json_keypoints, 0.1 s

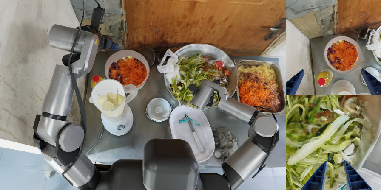R 440 -275 139, 26 -25 -93, -68 -73 0, 30. L 535 220 517, 57 -7 -82, -15 -99 -2, 101. Camera 47 52 1261, 34 0 -94, 3 -100 1
{"right": {"points": [409.0, -245.7, 250.9, 457.6, -257.0, 138.9, 423.3, -293.8, 139.0]}, "left": {"points": [466.1, 228.6, 614.6, 525.3, 159.9, 515.5, 544.0, 279.5, 517.6]}}

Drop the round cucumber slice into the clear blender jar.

{"right": {"points": [412.0, -251.7, 231.7, 459.3, -263.5, 119.2, 424.5, -300.6, 120.0]}}
